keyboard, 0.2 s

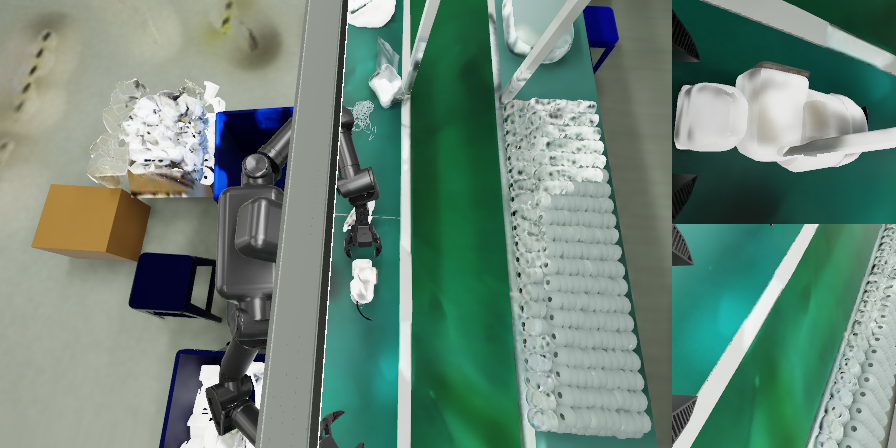R 59 1169 -291, 69 57 45, 56 -2 -83, 94. L 104 1302 244, 6 79 -62, -100 5 -5, 88. Camera 1792, 0 96 28, 100 0 0

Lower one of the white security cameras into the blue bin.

L> f7 s6 x1
